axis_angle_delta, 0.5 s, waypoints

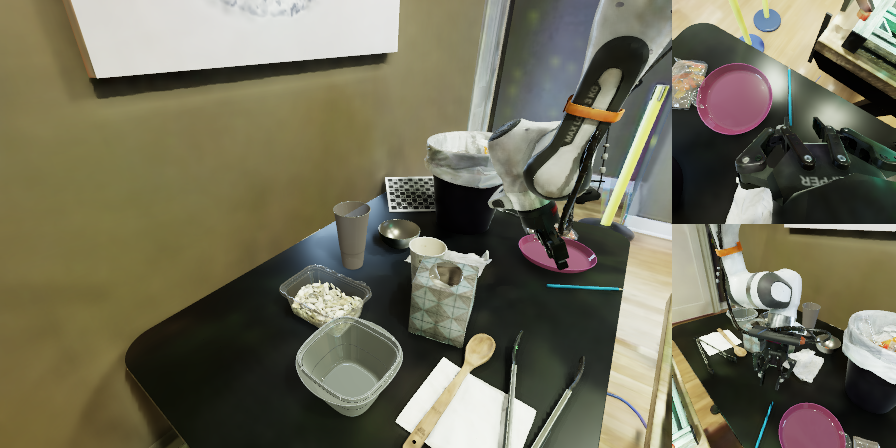R 316 -225 90, -41 -28 -87, -59 81 2, 47. Camera 213 603 552, 63 -62 -47, -72 -69 -3

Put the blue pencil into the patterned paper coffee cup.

position: 0.5 -0.9 0.1; rotation: -0.80 -0.59 0.09 1.2; gripper: 4.7
